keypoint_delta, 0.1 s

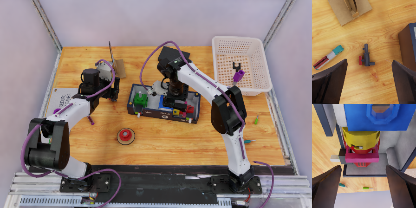R 122 873 505, 4 100 -1, 16 1 99, 73. L -210 854 577, 25 56 79, 95 1 -31, 73. Camera 974, 0 87 50, 100 0 0

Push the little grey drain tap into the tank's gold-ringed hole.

R501496499497501497499500506 L494528478498489514486492505
